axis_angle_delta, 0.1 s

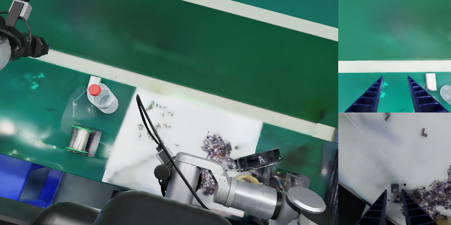R 155 -65 17, 0 0 -100, 80 -60 0, 31. L 424 453 164, 44 0 -90, -1 -100 0, 50. Camera 185 -6 1056, 16 4 -99, 27 -96 0

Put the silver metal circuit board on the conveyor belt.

right position: 0.0 0.0 -0.3; rotation: -0.02 -0.07 1.00 0.1; gripper: 3.2
left position: 0.0 0.0 0.0; rotation: 0.87 -0.20 0.44 0.1; gripper: 5.1
